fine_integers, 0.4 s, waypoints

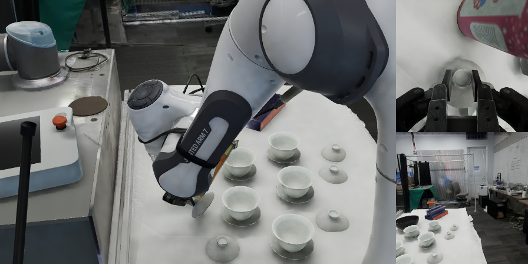R 491 276 66, 30 -19 -93, 79 -50 36, 25. Camera -253 203 732, 83 6 -55, 5 -100 -4
49053,27615,6573,24656,13573,2544,2519

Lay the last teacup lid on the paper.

47223,28443,7229,27607,13988,4996,6
